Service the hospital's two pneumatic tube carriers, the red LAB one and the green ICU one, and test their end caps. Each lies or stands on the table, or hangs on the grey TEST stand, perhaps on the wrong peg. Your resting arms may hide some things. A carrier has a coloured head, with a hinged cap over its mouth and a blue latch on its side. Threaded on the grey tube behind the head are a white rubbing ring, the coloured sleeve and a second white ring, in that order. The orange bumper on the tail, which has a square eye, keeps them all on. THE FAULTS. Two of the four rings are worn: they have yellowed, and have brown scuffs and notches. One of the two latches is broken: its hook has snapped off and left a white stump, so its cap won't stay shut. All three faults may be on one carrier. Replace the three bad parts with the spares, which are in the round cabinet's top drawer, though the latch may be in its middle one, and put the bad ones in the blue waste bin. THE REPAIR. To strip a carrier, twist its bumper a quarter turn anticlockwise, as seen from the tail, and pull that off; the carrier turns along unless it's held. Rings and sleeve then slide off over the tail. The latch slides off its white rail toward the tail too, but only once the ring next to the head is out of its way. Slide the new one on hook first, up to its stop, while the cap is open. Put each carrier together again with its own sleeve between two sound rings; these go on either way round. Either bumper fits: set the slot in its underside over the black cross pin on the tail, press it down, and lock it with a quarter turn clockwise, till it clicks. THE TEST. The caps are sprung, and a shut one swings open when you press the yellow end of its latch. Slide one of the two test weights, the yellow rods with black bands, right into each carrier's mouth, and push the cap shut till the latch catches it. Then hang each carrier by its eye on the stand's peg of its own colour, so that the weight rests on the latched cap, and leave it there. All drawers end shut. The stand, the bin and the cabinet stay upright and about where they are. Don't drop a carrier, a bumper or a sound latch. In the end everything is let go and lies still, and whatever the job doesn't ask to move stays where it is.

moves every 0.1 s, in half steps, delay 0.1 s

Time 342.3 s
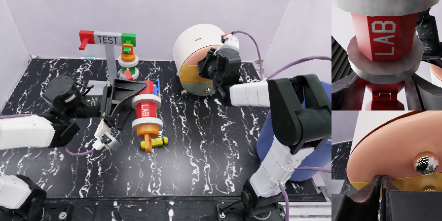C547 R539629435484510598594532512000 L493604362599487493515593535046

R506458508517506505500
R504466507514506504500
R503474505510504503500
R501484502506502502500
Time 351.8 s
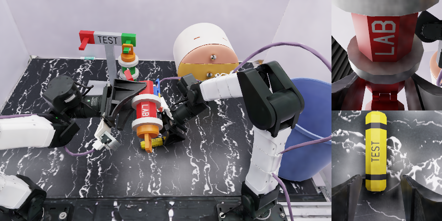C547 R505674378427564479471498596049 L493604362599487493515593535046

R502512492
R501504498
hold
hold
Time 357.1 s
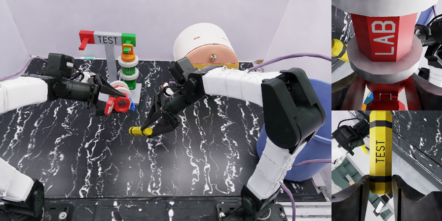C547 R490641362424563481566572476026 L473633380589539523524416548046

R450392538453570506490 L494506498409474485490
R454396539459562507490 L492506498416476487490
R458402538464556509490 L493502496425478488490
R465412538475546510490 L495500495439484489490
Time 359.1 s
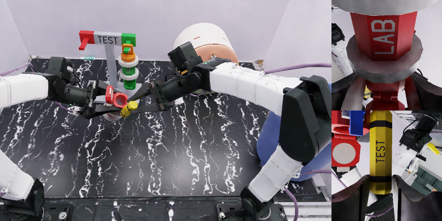C547 R482624368418557494542554427026 L471634382588544516505458591046

R501506504 L499504496
R501506504 L499504496
R501506504 L499504496
R499506502 L501504496
R499506502 L501504496
R499506502 L501504496
R499506502 L501504496
R499504502 L501504496
R505478495 L501504496
R511448491 L501504498
R514424485 L501502498
R519402482
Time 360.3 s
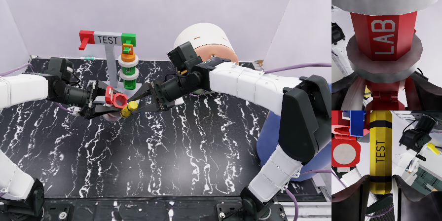C547 R482623367419559493543551426026 L471634381589543515505458591046

R509406496505500504490
R502414507509498507490 L498504499
R495426517512496508490 L498506499
R492440521514496508490 L498506499
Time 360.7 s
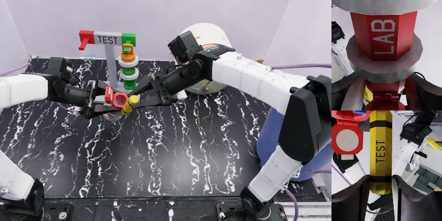C547 R482613368419558495543553427026 L471634380589543515505458591046

R496480514 L499500504
R503512505493498496490 L499496510
R503516503491498493490 L499494510
R503510503493498496490 L500494508
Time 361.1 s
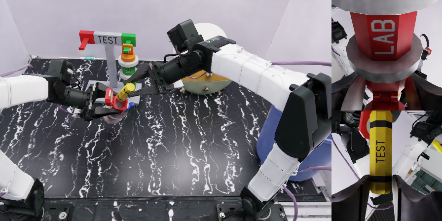C547 R480611371418557496542556429026 L471635380589544514505459591046

R503508503 L500494508
R504504501 L500492506
R504500499 L500492506
R507498496 L500492506
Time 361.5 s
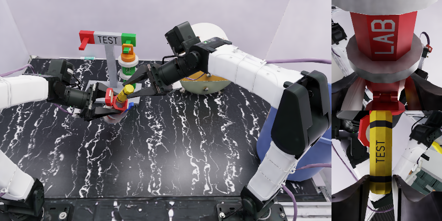C547 R479613372418557496543556429026 L471635380588545515505459591046

R508498494 L500492506
R508498494 L501492504
R510500494 L501492504
R508500494 L501494504
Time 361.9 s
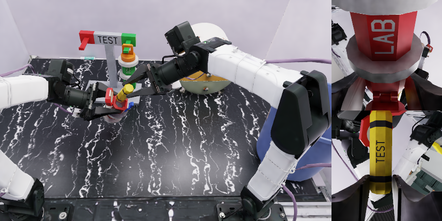C547 R479612372418557496543556429026 L471635380588544515505458591046

R508500492495498496490 L499494504
R505500491 L499494502
R503500490 L499494502
R502500492 L499496502
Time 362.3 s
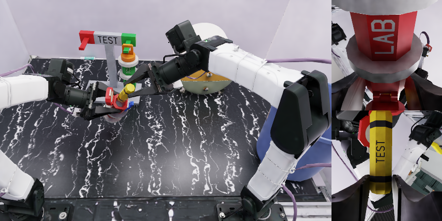C547 R480612372419558495543555429026 L471635381588544516505458591046

R500500494
R499498496
hold
hold
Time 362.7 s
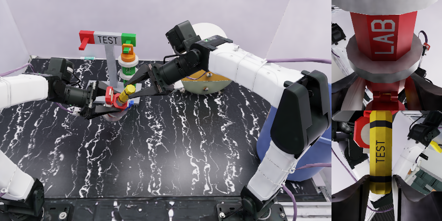C547 R480612372419559494544554428026 L471634381588544516505458590046

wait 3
R498504501
R498508501501500502490
R495512503
R492516506
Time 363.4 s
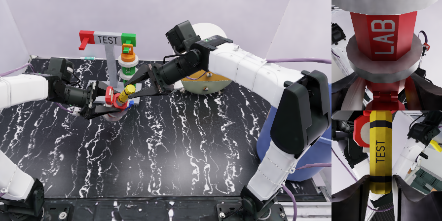C547 R480612371419558494544554428026 L471634381588544516505458590046

R492522508
R491530510
R489538511
R486544513
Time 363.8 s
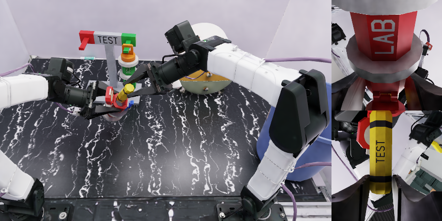C547 R479613373418557495543555429026 L471634381588544516505458590046

R484552514
R483560518
R485558517 L503498497
R484564520497504495490 L508494494501506496490
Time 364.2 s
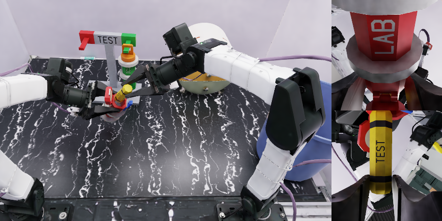C547 R478615374417555494543556429026 L470636382586547518503459591046

R484566520498504493490 L511490491502508494490
R482570522500504494490 L511488491502508492490
R482570522500506494490 L513486489503508490490
R482572522500506492490 L516482488503510488490
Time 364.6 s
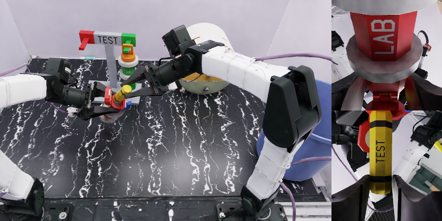C547 R477616375416554492543556429026 L468637383585550520502460592046

R482574522500506492490 L519480484504512486490
R479576523501506490490 L521478483504514486490
R479580525501508490490 L522476481504516485490
R482578522501508488490 L524474480504516485490
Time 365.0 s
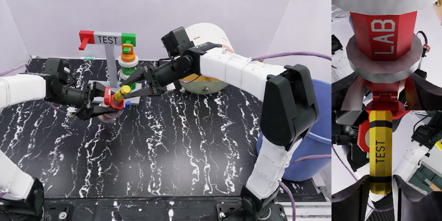C547 R476617376415552491543557429026 L468638384583551521501460592046

R484574520501508488490 L525472478505516483490
R486572521502510486490 L527468476505518483490
R486572521502510486490 L527468476505518483490
R486572521502510486490 L527468476505518481490
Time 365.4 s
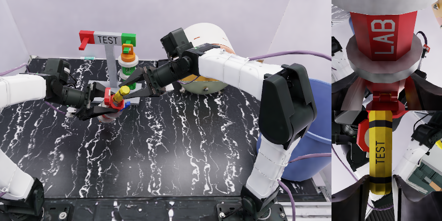C547 R476618376415552490543557430026 L468639384583552522501460592046

R486572521502510486490 L527468476505518481490
R488572522502510486490 L527468476505518481490
R488572522502510484490 L527468476505518481490
R488572522502512484490 L527468476505518481490
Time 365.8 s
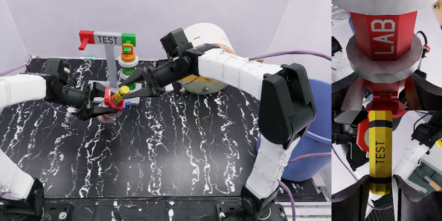C547 R475618376415551489543557430026 L468639384583552522501460592046

R488572522502512484490 L527468476505518481490
R488572522502512484490 L528468474505518481490
R488572522504512485490 L528468474505518481490
R488572522504512485490 L527468476505518481490
R488572522502512484490 L527468476505518481490
R500500500500500500490 L528468474505518481490
L528468474505518481490
L528468474505518481490
R497506503 L525468476505518483490
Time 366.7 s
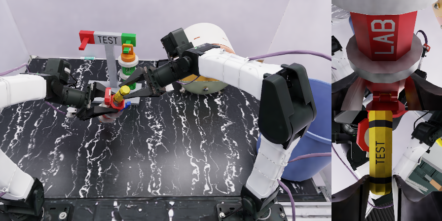C547 R476617376415551488543556429026 L468638384583551521501460592046

R495506503 L520470479505516483490
R491508504505502497490 L518472480504516485490
R491508504507502498490 L518474480504514485490
R491510504507502498490 L517474482504514485490
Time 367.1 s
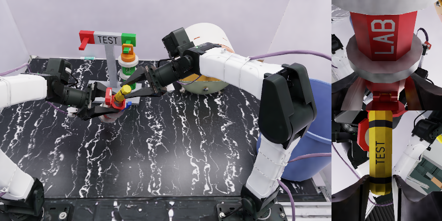C547 R477617376414550487543555428026 L469638383584550520502460592046

R490510506507502498490 L517474482504514485490
R490510506507502498490 L515474481504514485490
R494506500507504496490 L515474481504514486490
R499500496507504496490 L515476481504514486490
R503494490508504494490 L515476481504514486490
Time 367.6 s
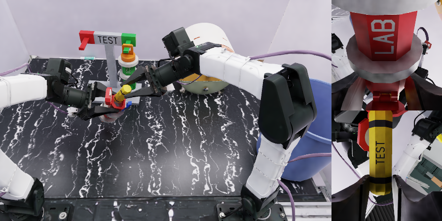C547 R477616376414550487543555428026 L469638383584550520502460592046

R508490486508504494490 L515476483504512486490
R511486484508504494490 L512480485503510488490
R511484484508504494490 L508484492505508491490
R510486486508504494490 L503490497504504495490
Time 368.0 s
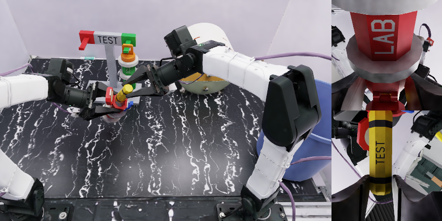C547 R478614373415551487543554428026 L471635381588545515505459591046

R509488488508506494490
R508494492508506494490 L495502505
R506500493506506493490 L492506506501496504490
R505502495506506493490 L492510508500494506490
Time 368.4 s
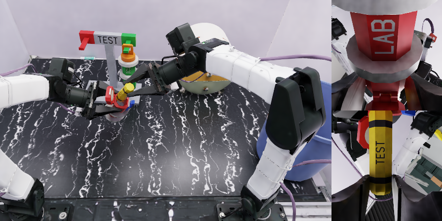C547 R479612372415550487543555428026 L472633380590541513506458590046

R505504497506506493490 L490512508498494508490
R505504497506506493490 L492512508498492508490
R505504497506506493490 L492512508498494508490
R505504497506506493490 L492512508498494508490
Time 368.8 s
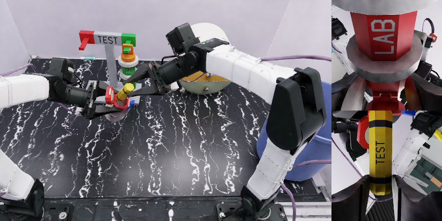C547 R479612372415551489543555429026 L472633380590541513506457590046

R504504499504504495490 L492512508498494508490
R503506497 L495512505496494505490
R502506494 L495510505496494505490
R500504492 L496508505497496503490
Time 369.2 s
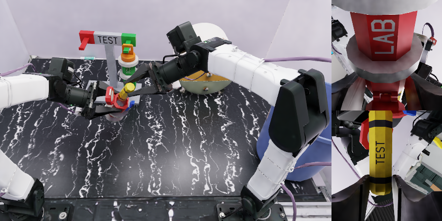C547 R480612373416554493543556429026 L472634380589543514506457590046

R500502492 L497508503
R500500494 L498506501
R499496496 L499504502
R499496496
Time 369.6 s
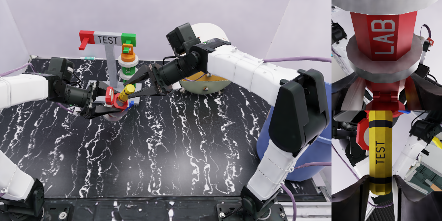C547 R480613372417555492543555429026 L472634381589544515506457590046

R501496496
R501496498
R502494494
R502492492497496503490
R503494488495496503490
R502498484493494504490
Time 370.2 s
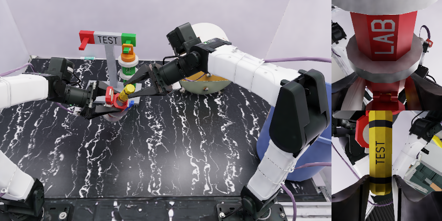C547 R480612371416554491543555429026 L472634381589544515506457590046

R503500488495496503490
R502502492
hold
hold
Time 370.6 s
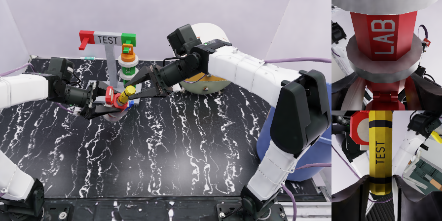C547 R480612370416553488544554428026 L472634381589544515505458590046

hold
hold
hold
hold
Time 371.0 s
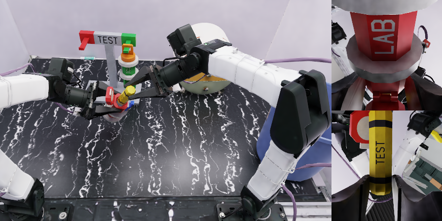C547 R480612370416553488544554428026 L472634381589544515506458591046

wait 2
R499502504
R498506506499500498490
R498510508
R497514510
R495516511
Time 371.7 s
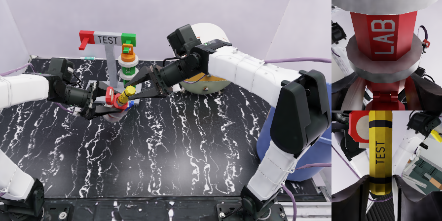C547 R480612370416552488544554429026 L472634381589544515506458591046

R494520515
R491524516
R491528518
R489528518
R491528518
R491526518
R491524516
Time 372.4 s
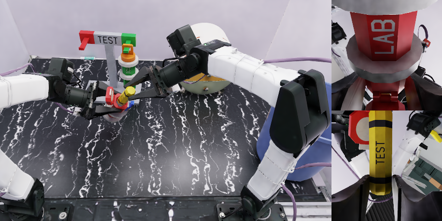C547 R480613370416552488544554429026 L472634381589544515506458591046

R491524516
R491524516
R492520514
R495512509
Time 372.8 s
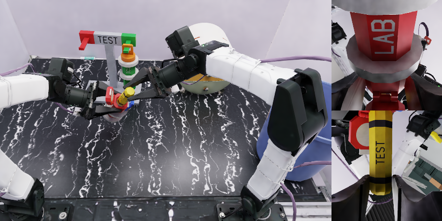C547 R479615371416553487545553428026 L472635381589544515506458591046

R499504504
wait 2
R497506503
R494510507499500498490
R493514511
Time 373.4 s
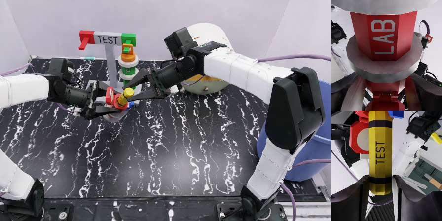C547 R479616372416553487545553428026 L471635381588544515505458591046

R492518514497502495490
R490520514
R491518512
R491520512
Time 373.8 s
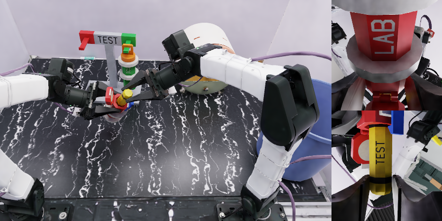C547 R477619374416553487545552428026 L471635381588544515505459591046

R488524513
R491518510
R491518510
R492518508
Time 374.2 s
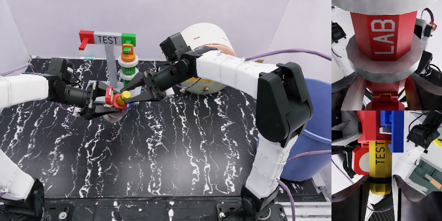C547 R476622376417553486545552427026 L471635381589544515505458591046

R492518508
R492518508
R492518506
R492518506
